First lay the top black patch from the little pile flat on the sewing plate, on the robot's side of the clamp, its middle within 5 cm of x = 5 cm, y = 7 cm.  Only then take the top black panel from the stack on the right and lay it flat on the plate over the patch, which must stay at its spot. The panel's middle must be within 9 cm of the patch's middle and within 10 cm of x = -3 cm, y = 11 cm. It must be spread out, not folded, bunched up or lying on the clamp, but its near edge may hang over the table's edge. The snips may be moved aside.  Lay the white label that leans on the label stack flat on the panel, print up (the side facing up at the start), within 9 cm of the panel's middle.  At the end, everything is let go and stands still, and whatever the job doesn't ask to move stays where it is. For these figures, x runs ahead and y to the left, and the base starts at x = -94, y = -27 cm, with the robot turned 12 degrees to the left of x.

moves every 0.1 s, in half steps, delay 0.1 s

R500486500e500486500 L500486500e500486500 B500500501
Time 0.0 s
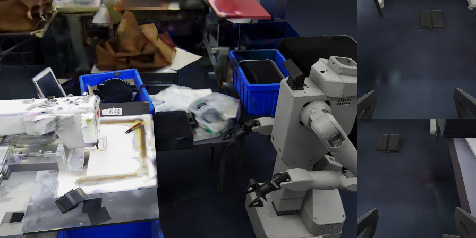C534 R578870720421560489486500599089e728852735 L595873600423563493490498599089e744851620 E500529

R500474498e500472500 L502472498e500472500
R502462498e500460500 L502460498e502460500
R502458498e502454500 L502456498e502454500
R502458500e502452500 L502454498e502452500
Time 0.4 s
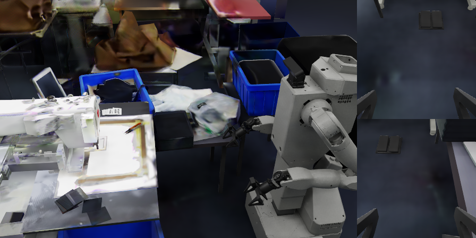C534 R578866720421560489486500599089e728849735 L595870600423563493490498599089e744848620 E500529

R502458500e502452500 L502454498e502452502
R502458498e502452500 L502454498e500452502
R502458500e502452500 L502454498e502452500
R502458500e502452500 L502454498e500452500
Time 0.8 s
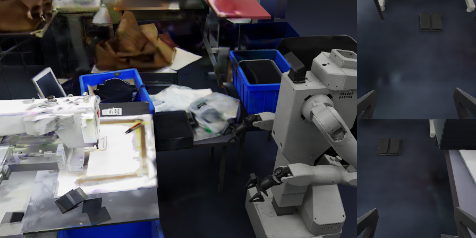C534 R578858720421560489486500599089e728841735 L595862600423563493490498599089e744840620 E500529

R502458498e502452500 L502454498e500452500
R502458498e502454500 L502454498e502454500
R502458500e502454498 L502454498e500454500
R502458500e502452498 L502454498e502452502
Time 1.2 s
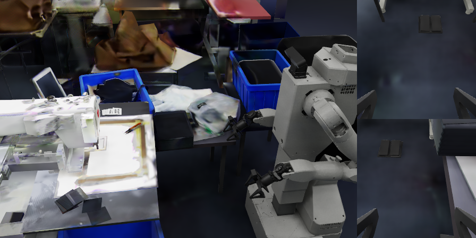C534 R578851720421560489486500599089e728834735 L595855600423563493490498599089e744833620 E500529

R502458498e502452500 L502454498e500452502
R502458500e502452500 L502452498e502452500
R502458500e502452500 L502454498e500452500
R502458500e502452500 L502454498e502452500
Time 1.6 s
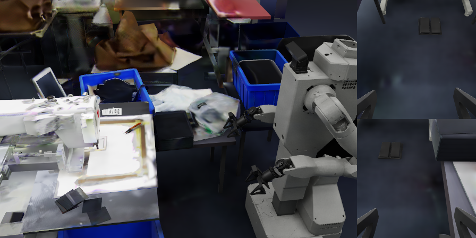C534 R578845720421560489486500599089e728828735 L595849600423563493490498599089e744827620 E500529

R502458500e502452500 L502454498e500452500
R502458500e502452500 L502454498e502452500
R502456498e500454500 L502454498e502452500
R500454498e500454500 L502454498e500454500
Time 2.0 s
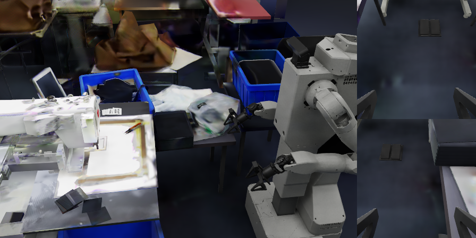C534 R578838720421560489486500599089e728821735 L595842600423563493490498599089e744820620 E500529

R500454500e500454500 L502454498e500454500
R500456500e500452500 L502454498e500452502
R502456498e502452500 L500454498e500452502
R502454500e500452500 L500452498e500454500
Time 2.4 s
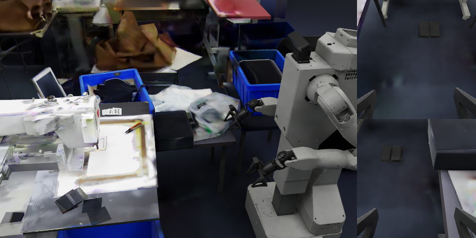C534 R578830720421560489486500599089e728813735 L595834600423563493490498599089e744812620 E500529

R500454500e500454500 L500452498e500454500
R500454498e500454500 L502454498e502452500
R500454500e500454500 L502454500e502452500
R500456500e500452500 L502454500e500452500
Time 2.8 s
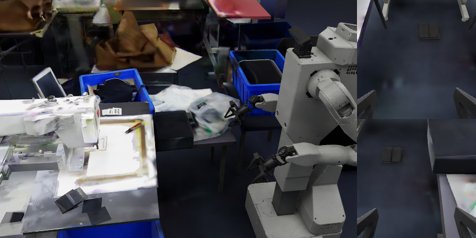C534 R578823720421560489486500599089e728806735 L595827600423563493490498599089e744805620 E500529

R500456498e500454500 L500452498e500454500
R500454500e500452500 L500452498e500454500
R502454500e502452500 L500454498e500454500
R502454500e502452500 L500454498e500452500
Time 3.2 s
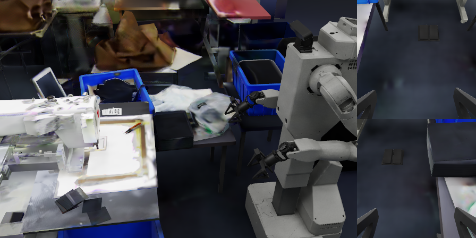C534 R578816720421560489486500599089e728799735 L595820600423563493490498599089e744798620 E500529

R500456500e500454500 L502454500e500454500
R500454498e500454500 L502454500e502452500
R500454498e500454500 L502454498e500454500
R500454500e500452500 L500454498e500454500
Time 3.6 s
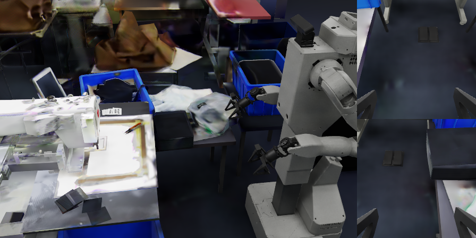C534 R578810720421560489486500599089e728793735 L595814600423563493490498599089e744792620 E500529

R500456500e500452500 L500454498e500454500
R502454500e502452500 L502454498e500452500
R502454500e502452500 L502454498e500452500
R500456498e500454500 L500454500e500454500
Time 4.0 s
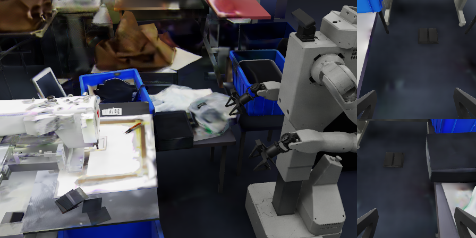C534 R578802720421560489486500599089e728785735 L595806600423563493490498599089e744784620 E500529

R500456498e500454500 L500454500e500454500
R500454500e500454500 L500454498e500454500
R502454500e500452500 L502454498e502452500
R500454500e500452500 L502454498e500452500
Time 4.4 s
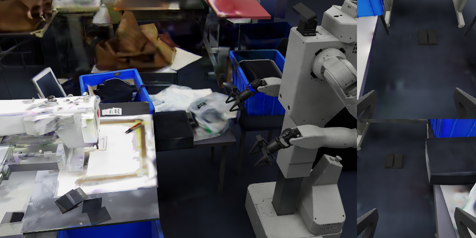C534 R578796720421560489486500599089e728779735 L595800600423563493490498599089e744778620 E500529

R500454500e500454500 L502454498e500452500
R500454500e500454500 L500454500e500454500
R500456498e500454500 L500454500e500454500
R502456498e502452500 L500454498e500454500
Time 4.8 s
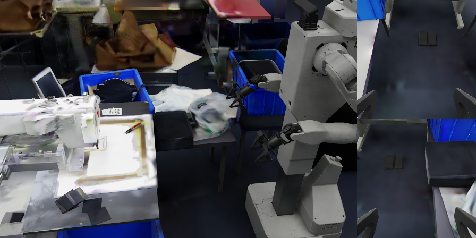C534 R578789720421560489486500599089e728772735 L595793600423563493490498599089e744771620 E500529

R502454500e502452498 L502454498e500452500
R500454500e500454498 L502456500e500452500
R500462500e500462500 L500462500e500460500
R500476500e500476500 L500476498e500476500
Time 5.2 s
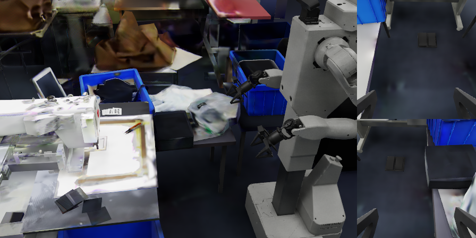C534 R578781720421560489486500599089e728765735 L595785600423563493490498599089e744764620 E500529

R500488498e500488500 L500488498e500488500
R500496498e500494500 L502494500e500494500
Re500496500 L502496500e500496500
Re502496500 Le500496500
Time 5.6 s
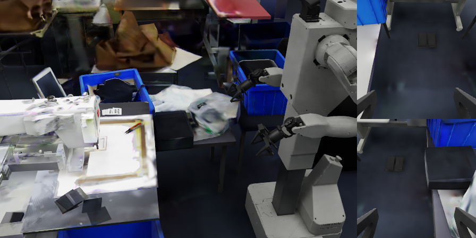C534 R578780720421560489486500599089e727763735 L595784600423563493490498599089e744762620 E500529

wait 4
R500496500
R500496500
R500496500
R500496500
R500496500
R500496500
R500496500
R500496500
R500496500
R500496500
R500496500
R500496500
R500496500
R500496500 L500496500
hold
R500496500 L500496500
R500496500 L500496500
R500496500 L500496500
R500496500
R500496500 L500496500
R500496500
R500496500 B505500500
R500496500 B510500500
R500496500 L500496500 B515500500
R500496500 L498496500 B518500499
R500496500 L498496500 B519500499
R500496500 L498496500 B520500499
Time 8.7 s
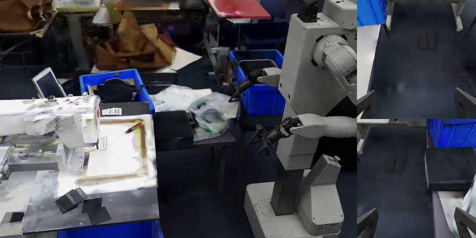C534 R575780719421560489486500599089e725763735 L592784599423563493490498599089e741762620 E500529

R500496500 L500496500 B520500500
R500496500 L500496500 B520500500
R500496500 B520500499
R500496500 L500496500 B520500499
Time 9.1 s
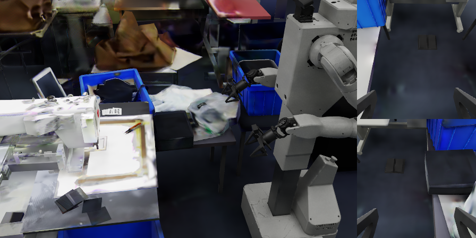C534 R569780719421560489486500599089e719763734 L587784599423563493490498599089e735762619 E500529

R500496500 L500496500 B519500499
R500496500 L500496500 B519500499
L500496500 B519500499
R500496500 L500496500 B520500499
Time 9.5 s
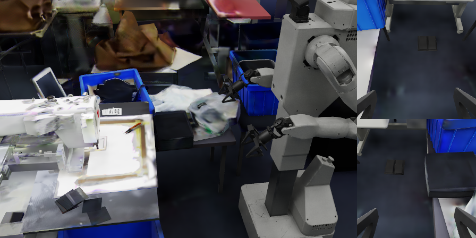C534 R565780718421560489486500599089e715763734 L582784598423563493490498599089e731762618 E500529

R500496500 L500496500 B520500499
L500496500 B520500499
R500496500 L500496500 B520500500
R500496500 L500496500 B520500499
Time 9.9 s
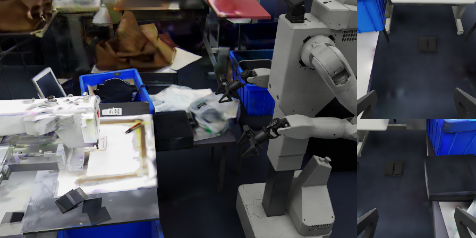C534 R560780718421560489486500599089e710763733 L577784598423563493490498599089e726762617 E500529

L500496500 B520500499
R500496500 L500496500 B520500499
L500496500 B520500499
R500496500 L500496500 B519500499
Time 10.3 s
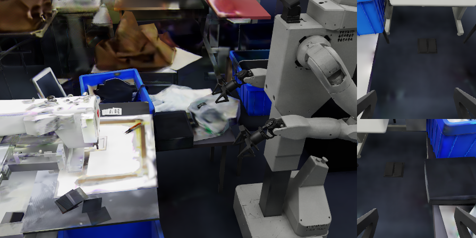C534 R555780717421560489487500599089e705763732 L572784597423563494490498599089e721762617 E500529

L500496500 B519500499
L500496500 B519500500
L500496500 B520500499
L500496500 B520500499
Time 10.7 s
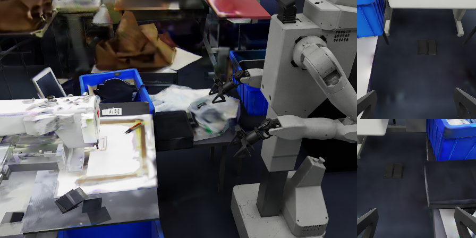C534 R550780717421560489487500599089e700763732 L567784597423563494490498600089e716762616 E500529

B520500499
R500496500 L500496500 B520500499
B520500499
L500496500 B520500499
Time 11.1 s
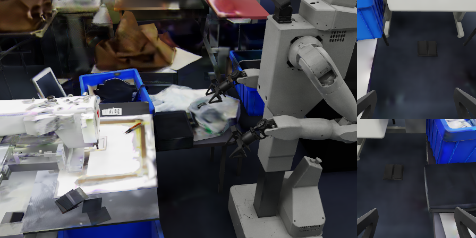C534 R545780716421560490487500599089e695763731 L562784596423563494490498600089e711762615 E500529

R500496500 L500496500 B520500499
R500496500 B519500499
R500496500 L500496500 B519500499
B519500499
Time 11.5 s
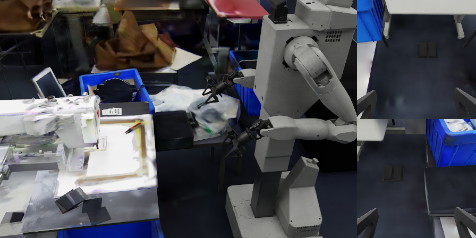C534 R540780716421560490487500599089e690763730 L556784596423563494491498600089e705762615 E500529

B520500499
L500496500 B520500499
B520500500
L500496500 B520500500
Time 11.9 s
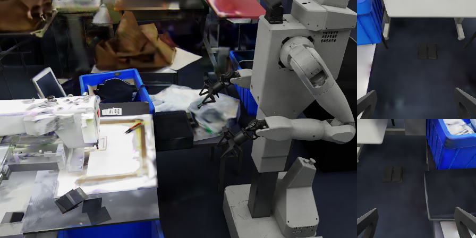C534 R535780715421560490487500599089e685763729 L551784595423563494491498600089e700762614 E500529

B520500499
R500496500 B520500499
B520499499
L500496500 B520499499
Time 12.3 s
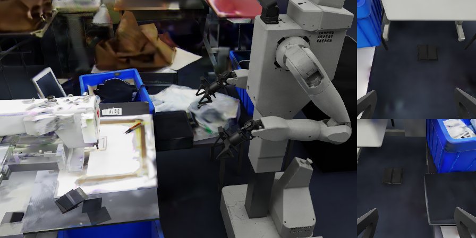C534 R530780715421560490487500599089e680763729 L546784595423563494491498600089e695762613 E500529

B519499499
B519499499
L500496500 B519499499
B520499499
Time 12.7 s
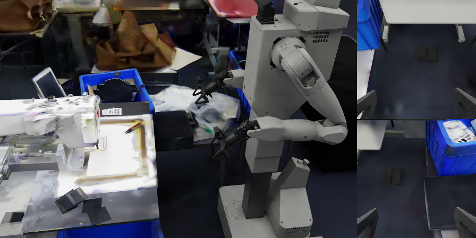C534 R525780714421560490487500599089e675763728 L541784594423563494491498600089e690762613 E500529

R500496500 L500496500 B520499499
R500496500 L500496500 B520499499
R500496500 B520499499
L500496500 B520499499
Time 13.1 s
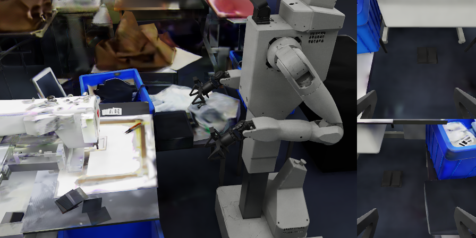C534 R520780714421560490488500599089e670763727 L536784594423563494491498600089e685762612 E500529

B520499499
R500496500 L500496500 B520499499
R500496500 B519499500
B519499500
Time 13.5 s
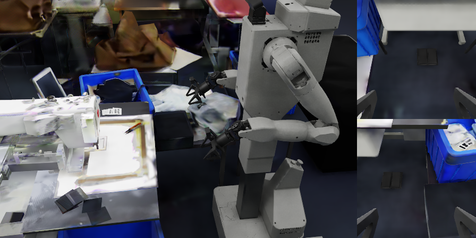C534 R514780714421560490488500599089e665763727 L530784593423563494491498600089e679762611 E500529

B519499499
B520499499
B520499499
B520499499
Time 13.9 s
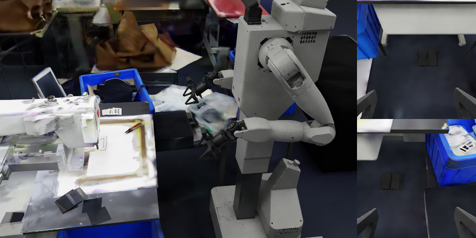C534 R510780713421560490488500599089e660763726 L526784593423563495491498600089e675762611 E500529

L500496500 B520499499
R500496500 B520499499
B520499499
B520499499
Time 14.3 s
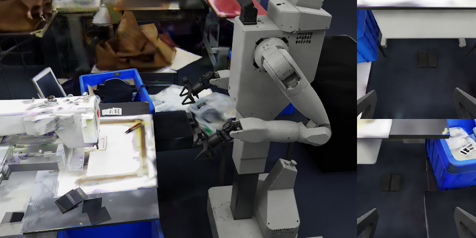C534 R505780713421560490488500599089e655763726 L521784593423563495492498600089e670762610 E500529

R500496500 L500496500 B520499499
B519499499
B519499499
B519499499
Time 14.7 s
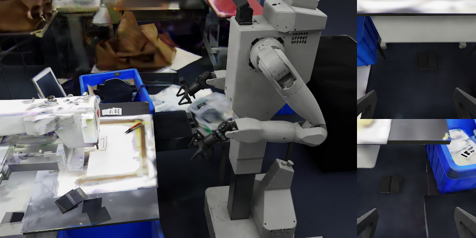C534 R500780712421560491488500599089e650763725 L515784592423563495492498600089e664762609 E500529

B520499499
R500496500 B520499499
L498496500 B520499499
R500496500 B520499500
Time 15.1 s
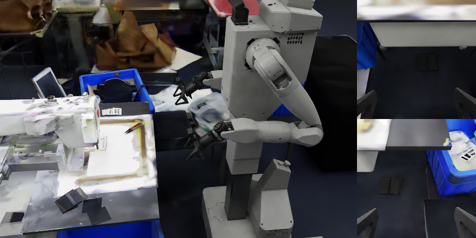C534 R495780712421560491488500599089e645763724 L510784592423563495492498600089e660762609 E500529

L500496500 B520500500
L500496500 B520499499
B520499499
L500496500 B520499499
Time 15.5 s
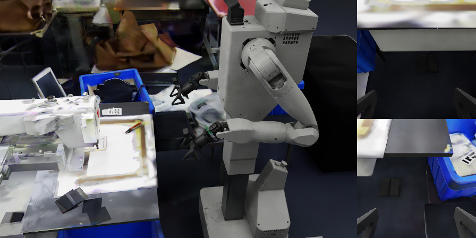C534 R490780712421560491488500599089e640763724 L505784591423563495492498600089e654762608 E500529

R500496500 B519499499
B519499499
B519499499
B520499499
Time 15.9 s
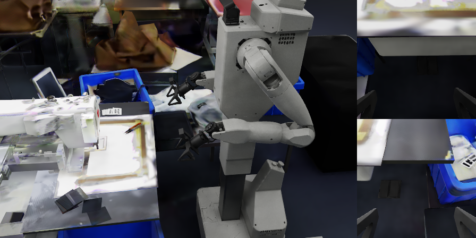C534 R485780711421560491489500599089e635763723 L499784591423563495492498600089e649762607 E500529

B515499500
L500496500 B510499500
R500496500 L500496500 B505499500
R500496500
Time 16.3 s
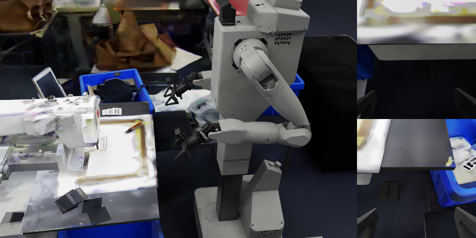C534 R482780711421560491489500599089e632763723 L496784591423563495492498600089e645762607 E500529

L500496500
R500496500 L500496500
L500496500 E460631
R500496500 E460631
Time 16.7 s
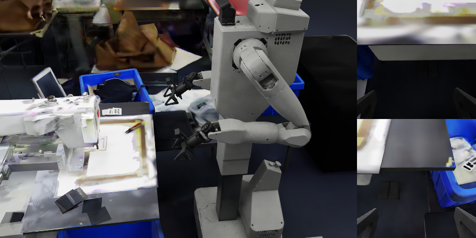C534 R481780711421560491489500599089e632763723 L496784591423563495492498600089e645762607 E498536

R500496500 E479587
E499520
L500496500
hold
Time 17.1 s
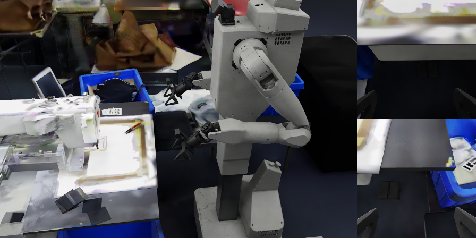C534 R481780711421560491489500599089e632763723 L496784591423563495492498600089e645762606 E492555

L490494496500504500500
R500496500 L482492491500508500500
L459484478500520502500
L444478462498528502500
L434474455494532502500
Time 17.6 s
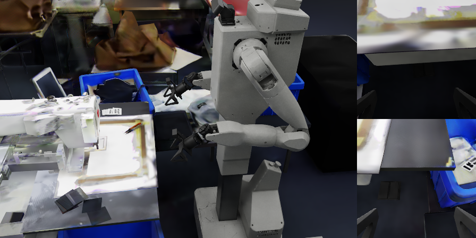C534 R481780711421560491489500599089e632763723 L492783589422563504501496600089e641764599 E492555

L430470455494532504500e428500349
L438476463496528502500e436490363
L436476459496530502500e430480359
L430474453496534502500e420470355
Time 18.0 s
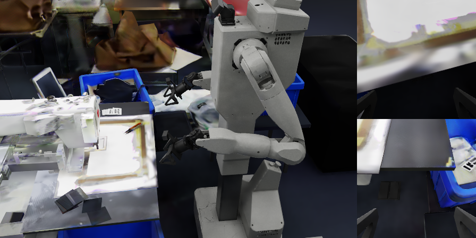C534 R481780711421560491489500599089e631763723 L481780583424562517520497598089e629765575 E492555

R500496500 L432472455496532502500e422466367
R500496500 L428470451494534502500e414454363
L426470449492536500500e406442362
L438474455492530500500e419444385
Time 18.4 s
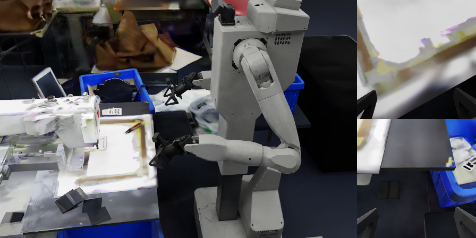C534 R481780711421560491489500599089e631763723 L471777576428562531538499592089e617760554 E492555

L434476455490534496500e409430380
L430476451488538495500e395418380
L428478449484542493500e385408383
L426474443480544491500e375402391
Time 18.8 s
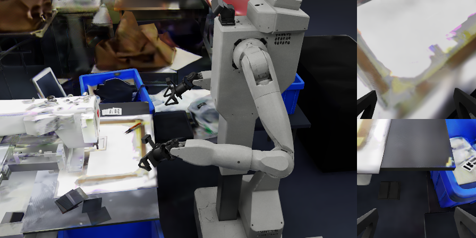C534 R481780711421560491489500599089e632763723 L460776571439566544559501581089e601749535 E492555

L423474437476546489500e368402405
L419472435474548489500e361406422
L425474439476546489500e369416439
L431474439478542489500e380426453
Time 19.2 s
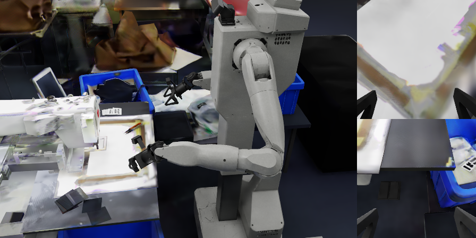C534 R481780711421560491489500599089e632763723 L452775567451572549573503568089e587740524 E492555

L431474437478542489500e382432463
R500496500 L435472439480538491500e389440473
R500496500 L435472441480538491500e389446483
L442472444480536491500e397454488
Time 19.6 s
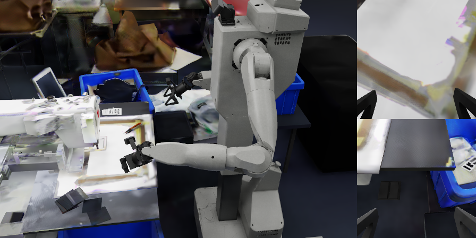C534 R481780711421560491489500599089e632763723 L447775563460576551582504557089e576735521 E492555

L440474446480536491500e394458496
L444472450482532493500e402464502
R500496500 L442474452482534491500e398466508
L446474458486530493500e408472512
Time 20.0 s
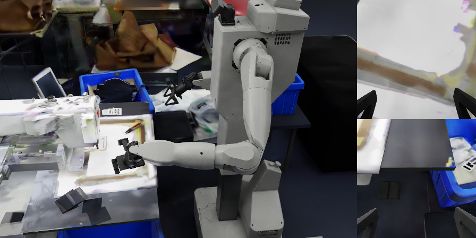C534 R481780711421560491489500599089e632763723 L440774556473583549591504542089e563731521 E492555

L436474461484536491500e391472523
L430476461482542491500e381468531
L424476457478546493500e371462537
L420476455474550497500e377458537
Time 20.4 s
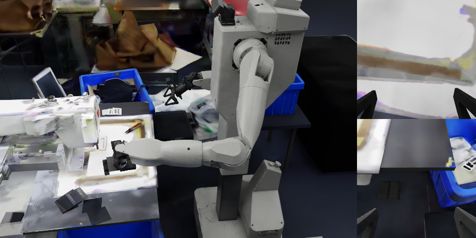C534 R481780711421560491489500599089e632763723 L434773551486588546597503525089e550727523 E492555

L420478453470552503500e383456537
L422480453468552511500e401456532
L426484455469550517500e421460525
L432486461471546521500e441464518
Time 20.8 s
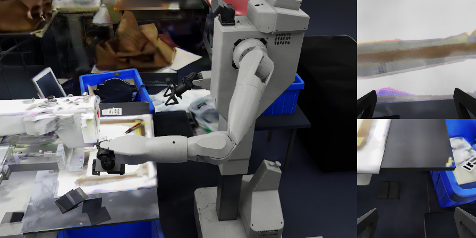C534 R481780711421560491489500599089e632763723 L424774543493594534600509496089e537723527 E492555

L443486470475536521500
L453490476479530519500
L461500480481530517500
L463506480481530517500
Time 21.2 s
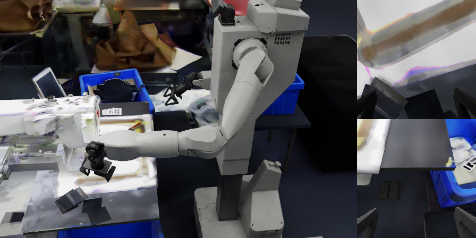C534 R481780711421560491489500599089e631763723 L415772537487597521594518472089e530719529 E492555

L463502480481530519500
L461500480481530519500
L461498478481530517500
L463500482483528515500
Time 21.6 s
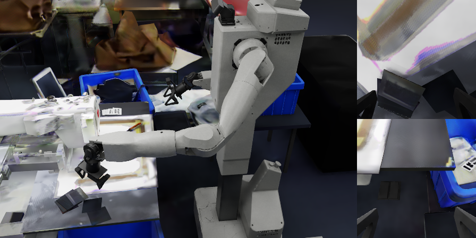C534 R481780711421560491489500599089e631763723 L408775532478597511583524449089e528718530 E492555

L469500487485524515500
L476500493488518510500
L482502493490514508500
R500496500 L484502495492512506500
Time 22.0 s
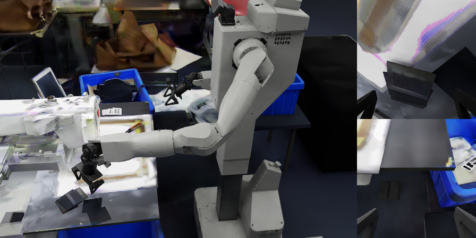C534 R481780711421560491489500599089e631763723 L402776529471596504571525434089e526717531 E492555

R500496500 L486502499492510506500
L486504499494510506500
L490500500496508504500
L490500502496506502500e494482496
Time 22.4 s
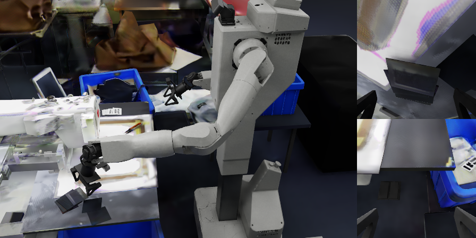C534 R481780711421560491489500599089e631763723 L399778528467594502565524428089e526717532 E492555

L488502503496508504500e494480496
L490492496496504504500
L494488494
L498490494
